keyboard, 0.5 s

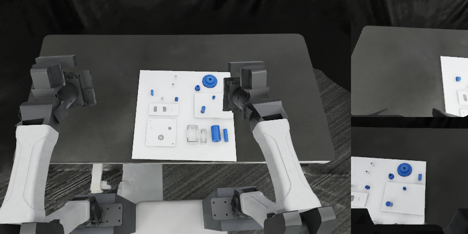R 188 723 361, -7 75 66, 100 3 7, 43. L -290 684 364, -4 67 74, 100 -1 6, 73. Camera 909, 0 92 39, 100 -1 0

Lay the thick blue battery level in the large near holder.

R> a17 f44 s27 k8 x1
